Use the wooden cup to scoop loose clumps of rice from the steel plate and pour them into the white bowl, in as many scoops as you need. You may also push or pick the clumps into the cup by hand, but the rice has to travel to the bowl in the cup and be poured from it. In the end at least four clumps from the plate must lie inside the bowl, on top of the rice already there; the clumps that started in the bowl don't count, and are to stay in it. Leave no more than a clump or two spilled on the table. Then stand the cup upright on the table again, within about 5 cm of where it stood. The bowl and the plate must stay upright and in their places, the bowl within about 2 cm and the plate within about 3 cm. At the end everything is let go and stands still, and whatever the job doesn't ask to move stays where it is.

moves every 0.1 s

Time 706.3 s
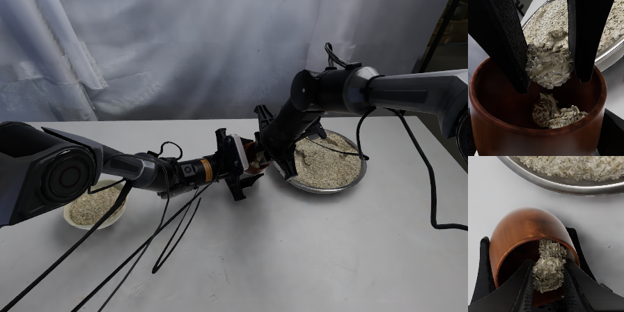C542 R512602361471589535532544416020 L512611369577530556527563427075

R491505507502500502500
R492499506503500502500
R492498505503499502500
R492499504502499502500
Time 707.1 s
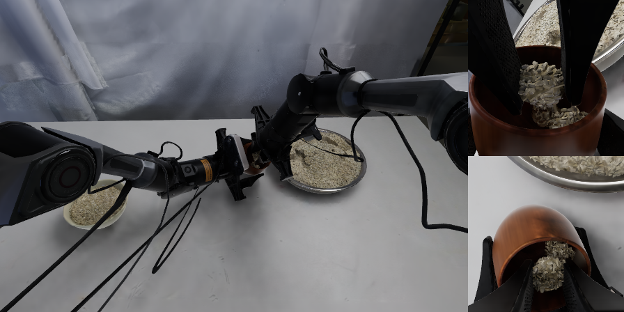C542 R510604362469588536532546417020 L512611369577530556527563427075

R499500501
hold
hold
hold
hold
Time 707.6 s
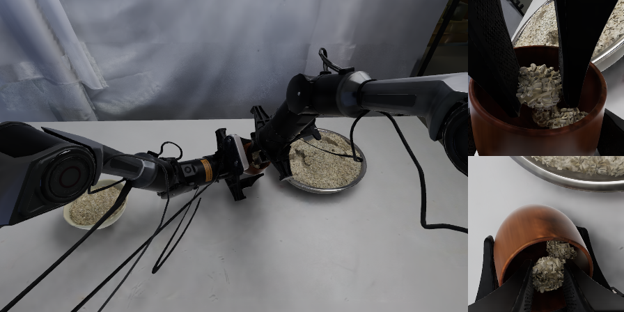C542 R510604363469588537532546417020 L512611369577530556527563427075

R504490495500500500514
R508480491500500500511
R522479497496507500515
R534482503492513499509
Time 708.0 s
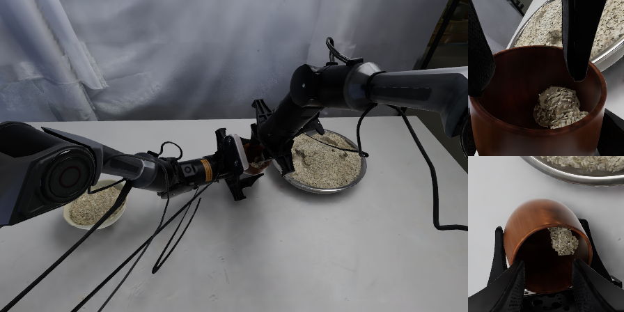C542 R510600362469587537532546417035 L512611369577530556527563427075

R546500520486523498505
R555512536483529497500
R557524540481531497500
R556531537479531497500
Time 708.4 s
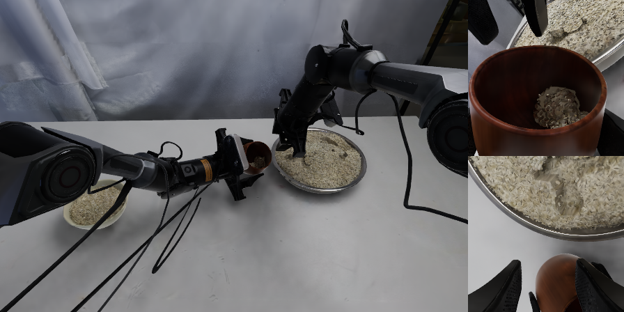C542 R526602374479593530503531405039 L512611369577530556527563427075

R546527527485526498500
R537521519492520499500
R523512508496512499500
R514506503498506499500
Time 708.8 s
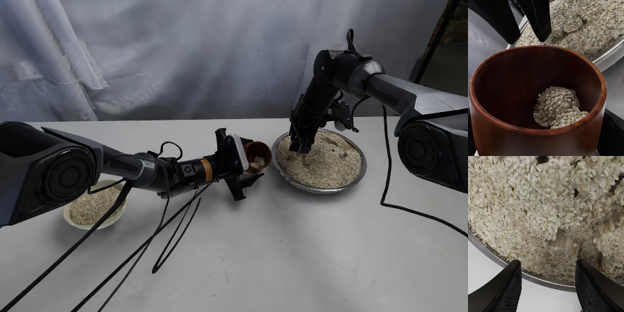C542 R535608381485596525485523404039 L512611369577530556527563427075

R509502500499503498500
R508501499499502498500
R508501499
R507501499
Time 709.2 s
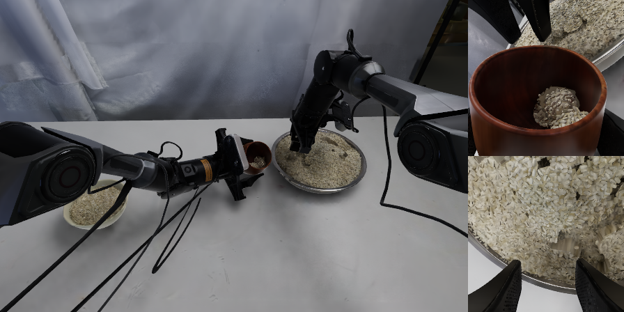C542 R536608381485596525484523404039 L512611369577530556527563427075

R506501498
R505501498
R504500498
R502500498
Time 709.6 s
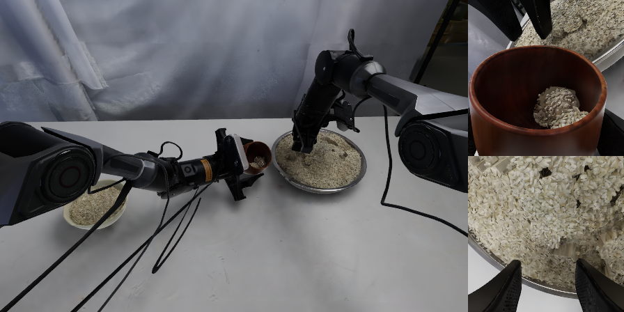C542 R537609381487596525483523404039 L512611369577530556527563427075

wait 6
R502508503499500500500
R504518506498500500500
R503522506497500500500
R502523504497500499500
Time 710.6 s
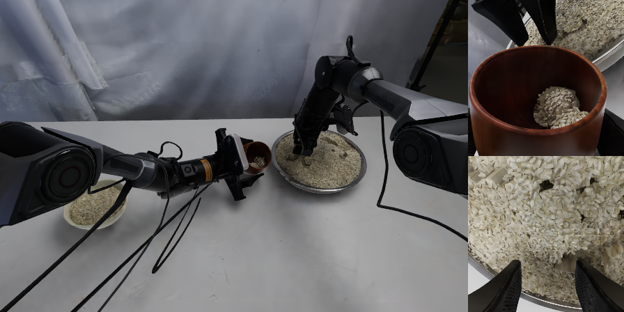C542 R538613382487597523482520404039 L512611369577530556527563427075

R501516502
R499508502
R502503501499499500500
R505503500498499500500
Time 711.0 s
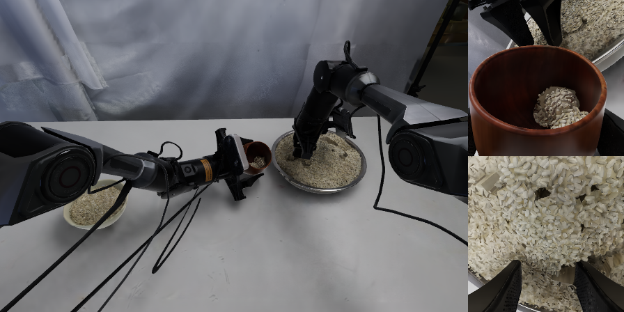C542 R538615382488597521483519403039 L512611369577530556527563427075

R509504499
R513504499
R508505499499500500494
R502507499499500500494
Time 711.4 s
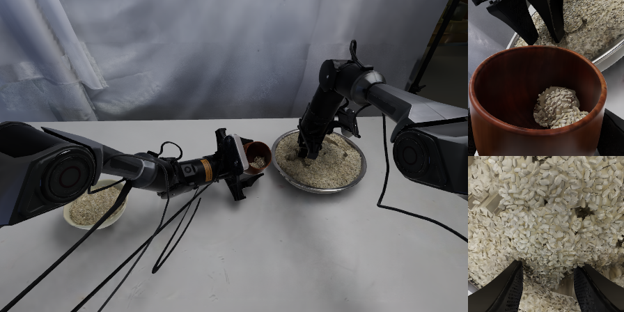C542 R541615382488597520483518403036 L512611369577530556527563427075

R498507499499500500477
R498507499499500501480
R497494499502499501490
R496480499504498501495
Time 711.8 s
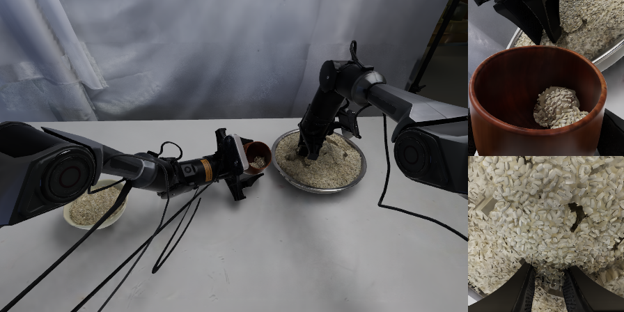C542 R542615381488597519483517403020 L512611369577530556527563427075

R487460492507489501495
R477444487510481501495
R460448475514474502505
R446458465517471503500
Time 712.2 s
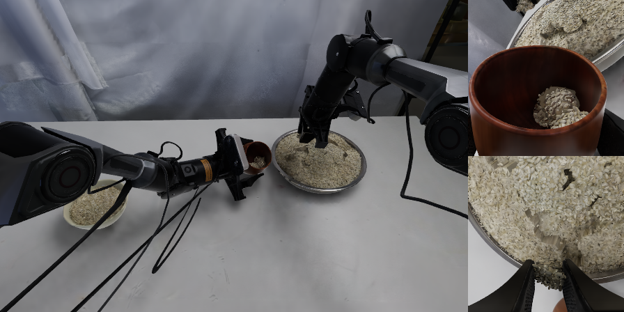C542 R539601376486596525497525403020 L512611369577530556527563427075

R436477458518470503500
R433488456518471503500
R443502469514477503500
R452510483511483503500
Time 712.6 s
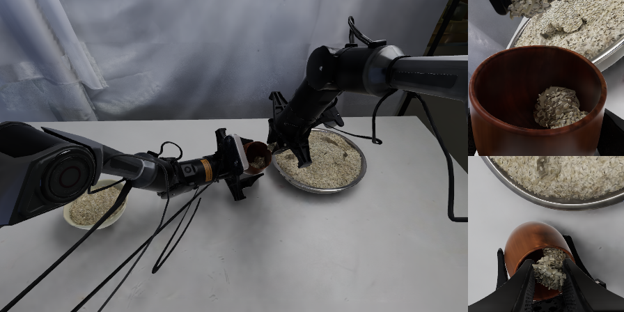C542 R517596360473590534528541413020 L512611369577530556527563427075

R467515498508491503500
R480516507505496502500
R486518510503499502500
R487520510
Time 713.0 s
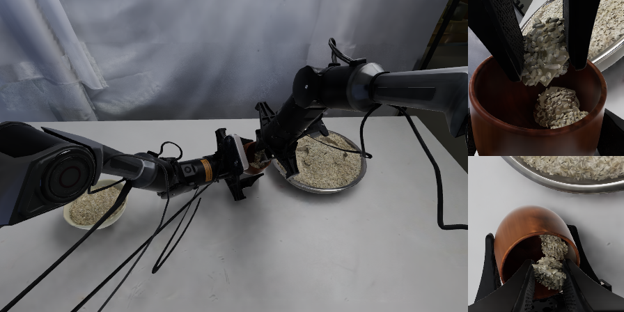C542 R512601361471589536532544416020 L512611369577530556527563427075

R489513509
R490505507
R491499506502499502500
R492498505502499502500
